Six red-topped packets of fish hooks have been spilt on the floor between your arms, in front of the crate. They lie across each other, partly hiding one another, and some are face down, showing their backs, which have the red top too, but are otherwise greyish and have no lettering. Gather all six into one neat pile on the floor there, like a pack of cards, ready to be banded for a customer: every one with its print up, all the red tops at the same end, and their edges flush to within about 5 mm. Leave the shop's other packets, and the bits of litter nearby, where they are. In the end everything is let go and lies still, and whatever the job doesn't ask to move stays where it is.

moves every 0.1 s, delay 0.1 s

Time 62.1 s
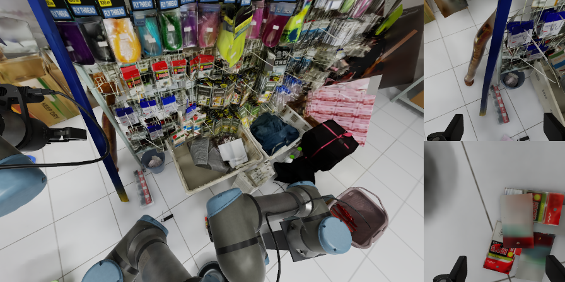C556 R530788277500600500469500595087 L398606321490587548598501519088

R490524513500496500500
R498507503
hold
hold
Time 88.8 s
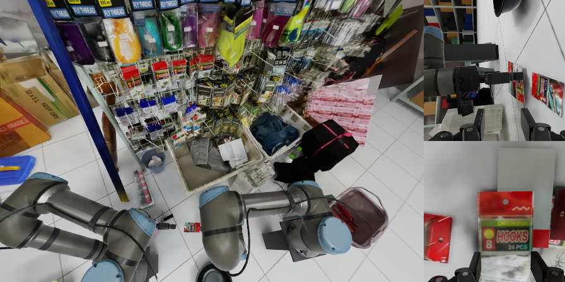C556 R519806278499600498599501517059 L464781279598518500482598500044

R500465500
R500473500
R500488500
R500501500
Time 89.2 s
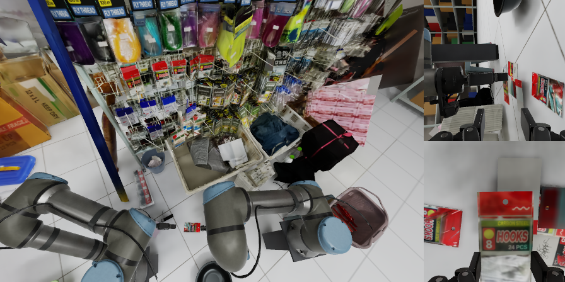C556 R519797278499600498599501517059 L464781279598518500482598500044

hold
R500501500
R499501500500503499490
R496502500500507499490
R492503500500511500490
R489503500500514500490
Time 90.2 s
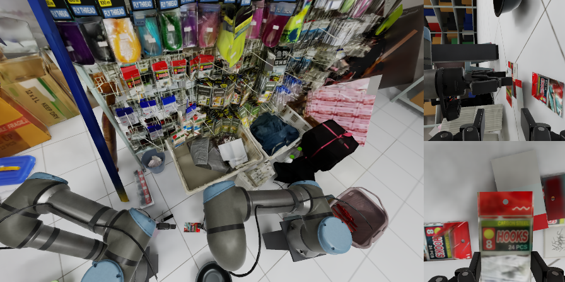C556 R512799279500600499599500486059 L464781279598518500482598500044

R481505501500527499490
R480505501500528499490
R478504501500529500490
R478504501500530500490
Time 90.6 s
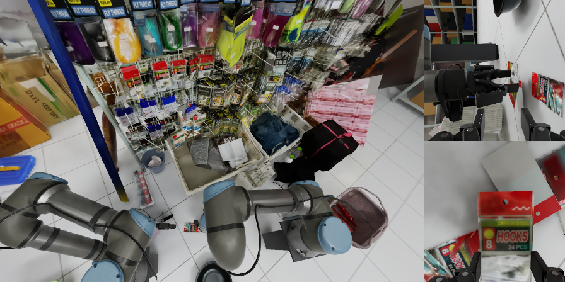C556 R505801279500600499589499454059 L464781279598518500482598500044

R478505502500531500490
R478505502500531500490
R478504502501531500490
R478503502500530500490
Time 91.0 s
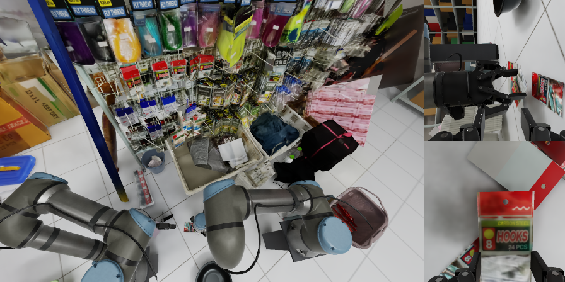C556 R497802279500600499564499424059 L464781279598518500482598500044

R479502502500529500490
R479502501500528500490
R481502501500526500490
R481502501500524500490
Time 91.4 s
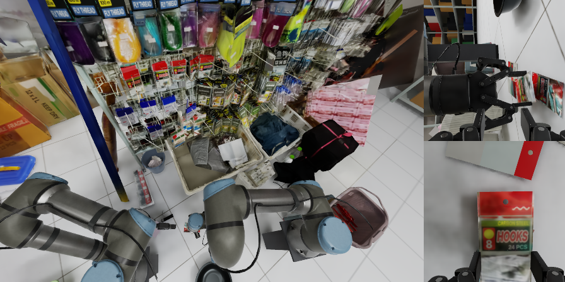C556 R490803280499600499534499406059 L464781279598518500482598500044

R484501502500522500490
R486501502500520500490
R488500502500517500490
R489500501500514500490
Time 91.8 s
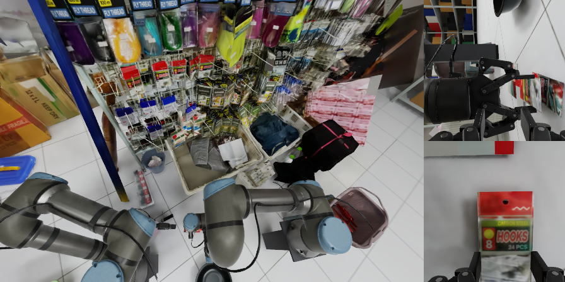C556 R484803280499600499509499400059 L464781279598518500482598500044

R492500501500510500490
R495500501500506500490
hold
hold
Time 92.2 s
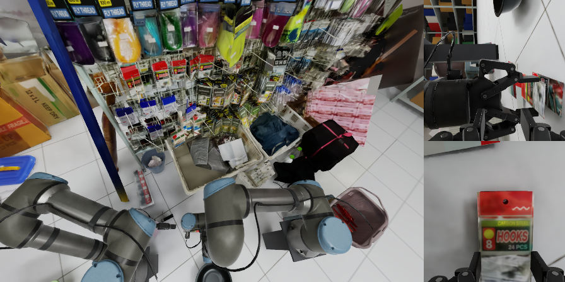C556 R482803281499600499500499400059 L464781279598518500482598500044

hold
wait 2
R500506500
R500511500
R500514500
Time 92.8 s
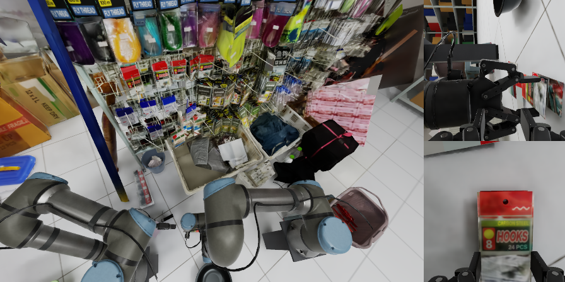C556 R482805281499600499500499400059 L464781279598518500482598500044

R500513500
R500509500
R500506500
R500502500
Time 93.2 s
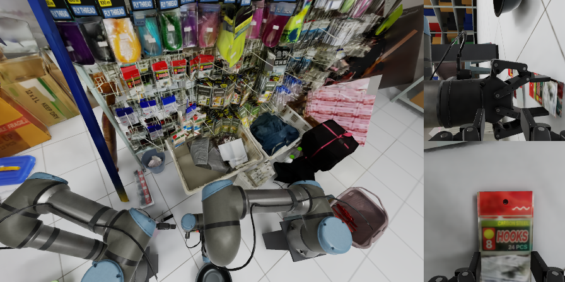C556 R482808281499600499500499400059 L464781279598518500482598500044

hold
R500501500500500500514
R500501500500500500506
R500500500500500500515
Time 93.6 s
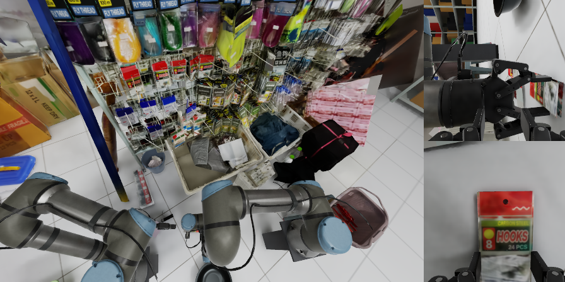C556 R482808281499600499500499400066 L464781279598518500482598500044

R500500500500500500507
R500498500500500500510
R499497500
R499489500
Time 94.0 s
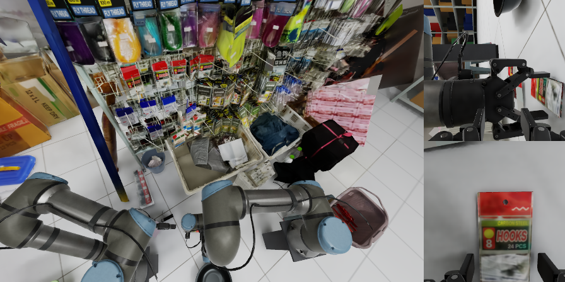C556 R482808281499600499500499400076 L464781279598518500482598500044

R499483500
R500465500
R500453500
R499463500
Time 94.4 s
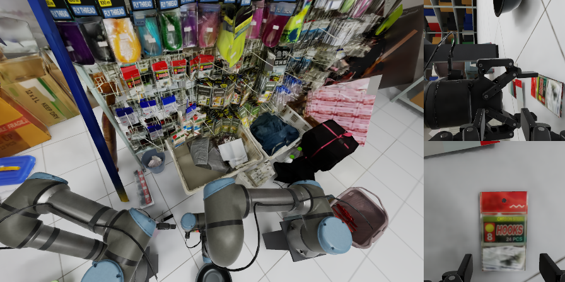C556 R482798281499600499500499400076 L464781279598518500482598500044

R499483500
hold
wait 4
R502500501500497500500
R505501502500494500500
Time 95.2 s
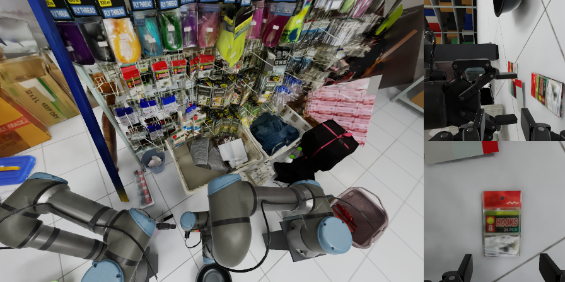C556 R482794281499600499500499400076 L464781279598518500482598500044

R508502504500490500500
R510502505500487500500
R513503506501484500500
R515503507501481500500
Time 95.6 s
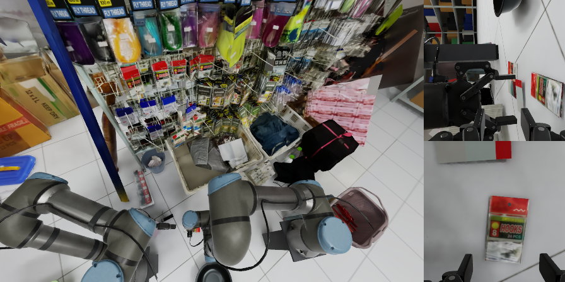C556 R486794282499600499515499401076 L464781279598518500482598500044

R517504508501479500500
R519503509500477499500
R521503508500476499500
R522503509500474499500
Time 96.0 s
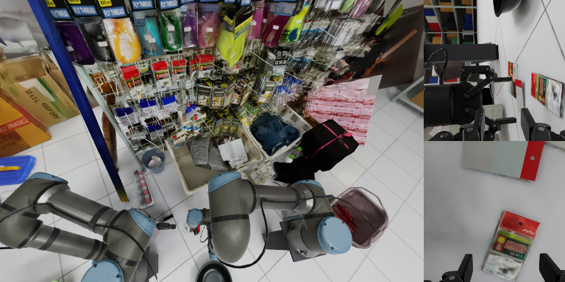C556 R491795285500600500538500407076 L464781279598518500482598500044

R522503509500473500500
R523503510500472500500
R523502509500471500500
R524501509500471500500
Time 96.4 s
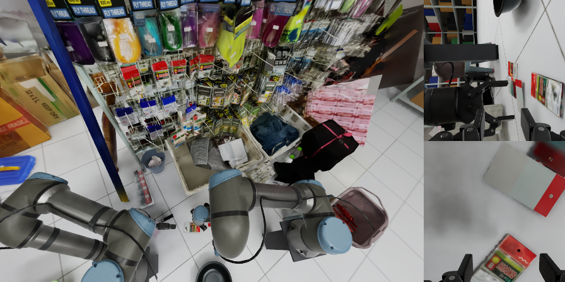C556 R500796289500600500570500429076 L464781279598518500482598500044

R523501508500471499500
R524501508500472499500
R522501508500472500500
R523500507500473500500
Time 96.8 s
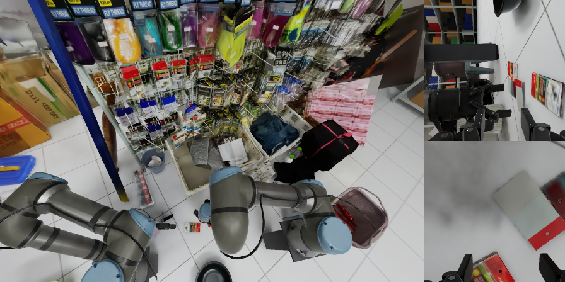C556 R508796292501600500591499458076 L464781279598518500482598500044

R521499507500474500500
R520499506500475500500
R518499506500477500500
R516500504500479500500
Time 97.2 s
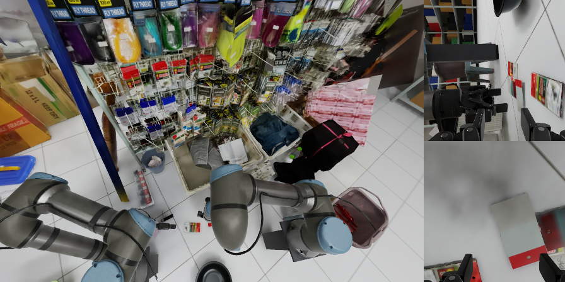C556 R515796294500600500599500488076 L464781279598518500482598500044

R514499503500482500500
R512499503500485500500
R510499503500488500500
R508500502500491500500
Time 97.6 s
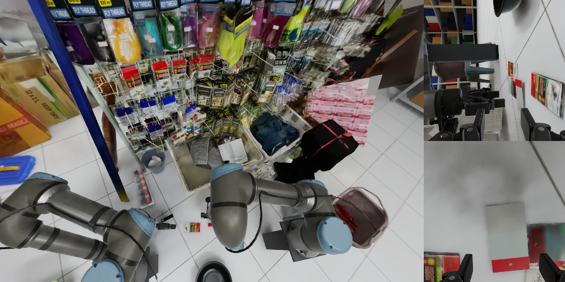C556 R520795295500600500600500508076 L464781279598518500482598500044

R505500501500494500500
R503500500
hold
hold
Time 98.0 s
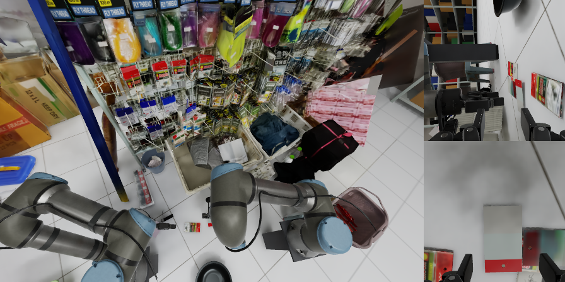C556 R521795296500600501599500513076 L464781279598518500482598500044

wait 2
R498515508498500500500
R495543524496500501500
R496556532495500501500
R499538521497500501500
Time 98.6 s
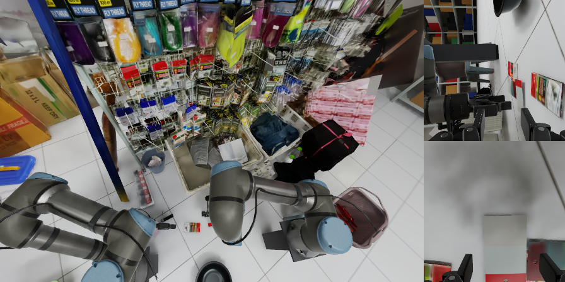C556 R520807302499600497599501513076 L464781279598518500482598500044

R501512506
hold
hold
hold
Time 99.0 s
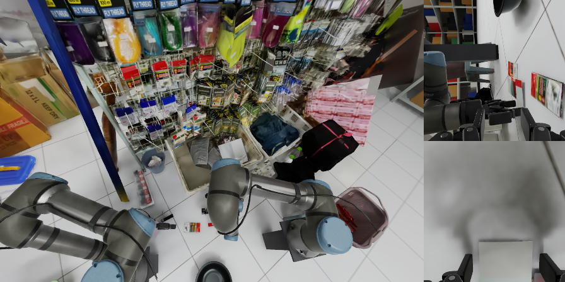C556 R520810304499600496599501513076 L464781279598518500482598500044

R500501500500500500492
R500501500500500500492
R500501500500500500487
R500500500500500500494
R500500500500500500488
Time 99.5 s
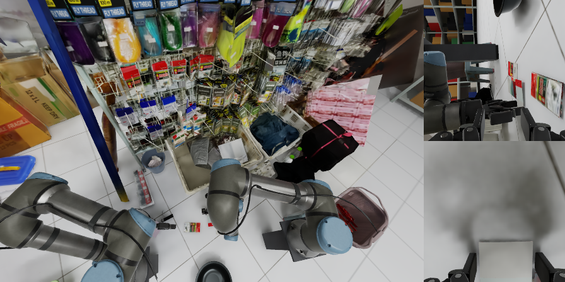C556 R520810304499600496599501513063 L464781279598518500482598500044

R500500500500500500493
R500500500500500500487
R500500500500500500492
R500500500500500500490
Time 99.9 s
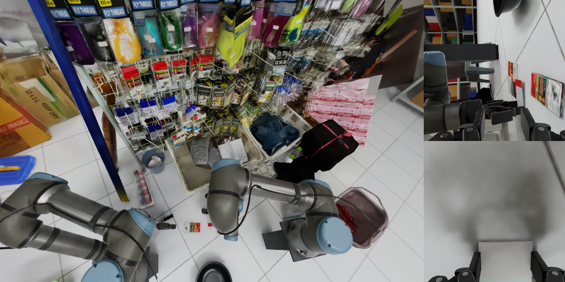C556 R520810304499600496599501513058 L464781279598518500482598500044

R500500500500500500490
R500499500
hold
R500492500
R500485500
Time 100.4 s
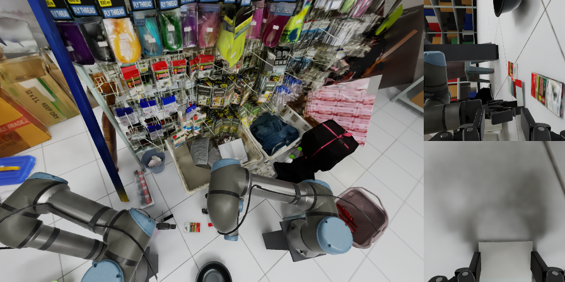C556 R520810304499600496599501513058 L464781279598518500482598500044

R500472500
R499464500
R499472500
R499487500
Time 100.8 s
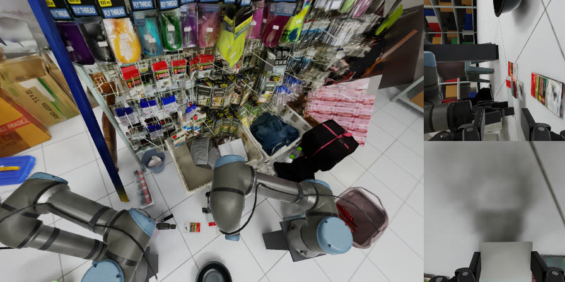C556 R520799304499600496599502513058 L464781279598518500482598500044

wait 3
R498500500500498500490
R493499498500494501490
R485498495501488502490
R476495491502482503490
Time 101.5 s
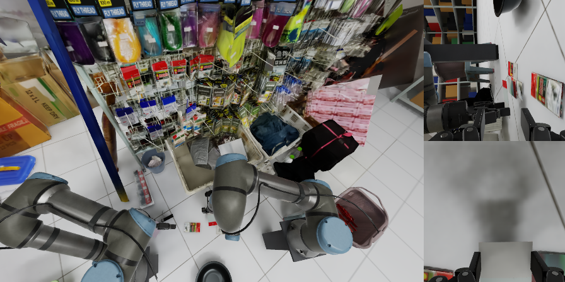C556 R518799303498600496598502519058 L464781279598518500482598500044

R469493488503476504490
R463491485503471504490
R459490482504467505490
R456489479505465505490
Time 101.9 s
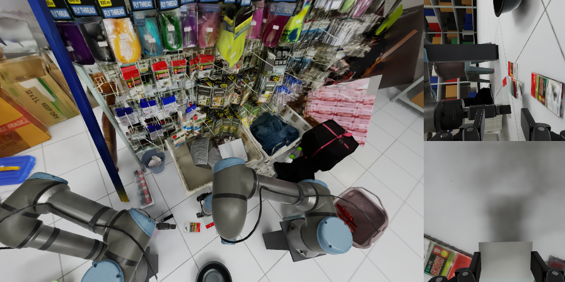C556 R506796298495600498586505551058 L464781279598518500482598500044

R455487476505464506490
R453486473505463505490
R454484471505463505490
R456484470506463505490
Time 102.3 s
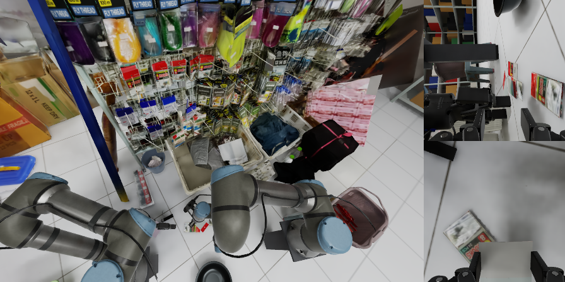C556 R490792289488599501554506584058 L464781279598518500482598500044

R460484470506466505490
R463485471506469504490
R468486473505473503490
R474487477504477503490
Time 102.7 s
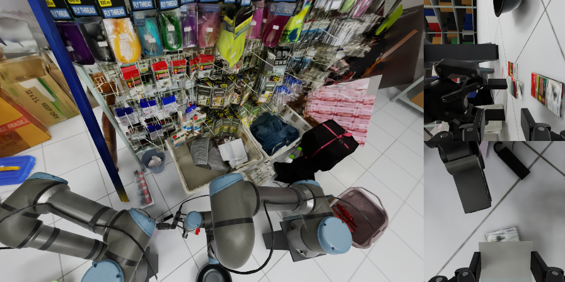C556 R477787278483598502517501599058 L464781279598518500482598500044

R481490482503483503490
R488493489502489502490
R494496495501495501490
R497497499
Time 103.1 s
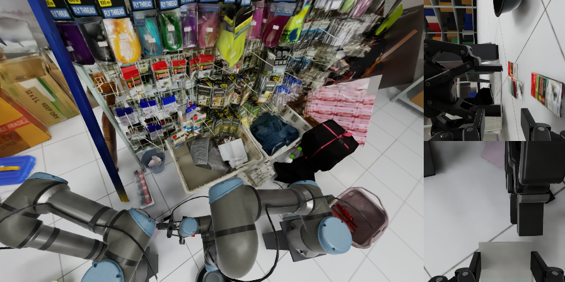C556 R472784274480598502501498600058 L464781279598518500482598500044

R499498500
hold
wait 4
R491499505
R477497515
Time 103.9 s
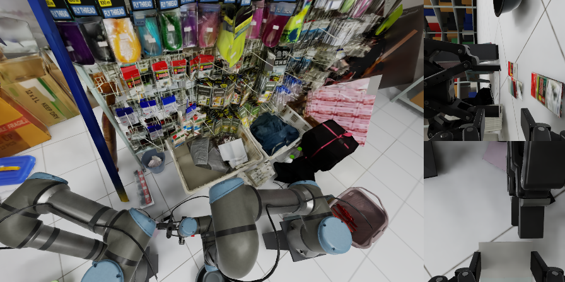C556 R472784274480598502500498600058 L464781279598518500482598500044

R470496519
R481497513
R494500504
hold
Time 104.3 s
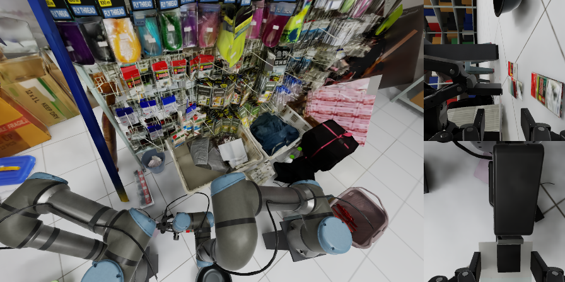C556 R464782279480598502501498600058 L464781279598518500482598500044

hold
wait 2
L500500500500500500460
L500500500500500500460
L500500500500500500460
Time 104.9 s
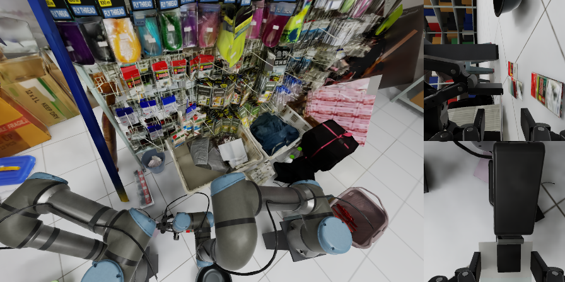C556 R464783279480598502500498600058 L464781279598518500482598500028

L500500500500500500472
L500500500500500500488
hold
hold
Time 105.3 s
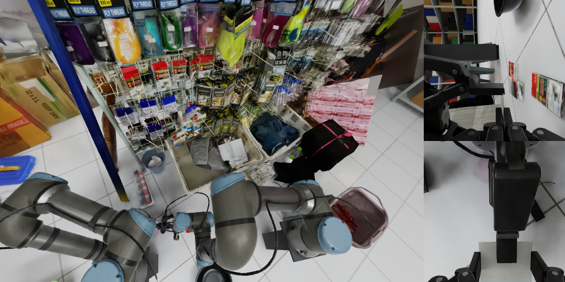C556 R464783278480598502500498600058 L464781279598517500483598500003

hold
R500500500500500500518
R500500500500500500518
R500500500500500500518
R500499500500500500510
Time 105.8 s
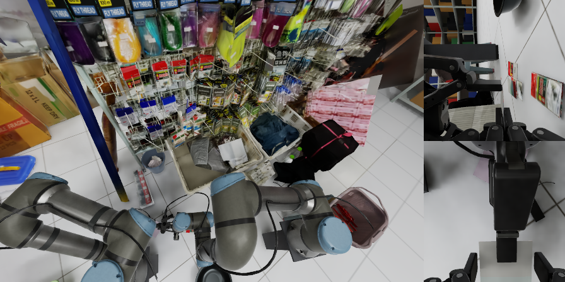C556 R464783278480598502500498600077 L464781279598518500482598500003

R502491500
R503482500
R521471500
R537466501
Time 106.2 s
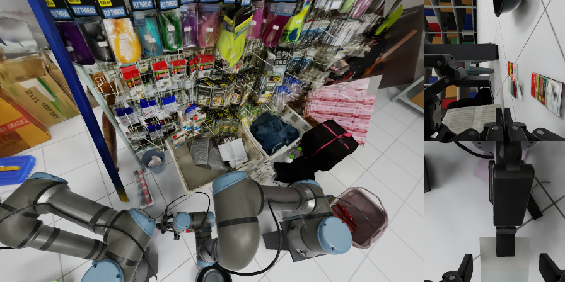C556 R466778279480598502500498600076 L464781279598518500482598500003

R533476500
R512488500
R498499499
hold
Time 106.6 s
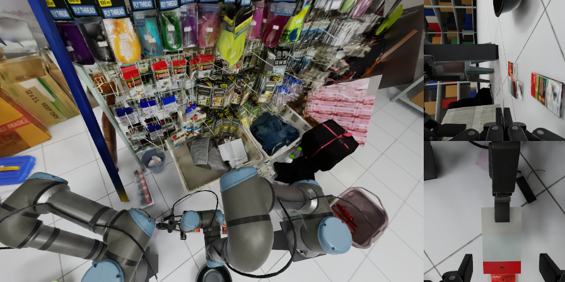C556 R474772279480598502500498600076 L464781279598518500482598500003

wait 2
R500500500496522500500 L500500500478496500497
R500500500491544501500 L500500500456492500497
R500500500487562501500 L500500500438489500497
R500500499487561501500 L500500500438489500497
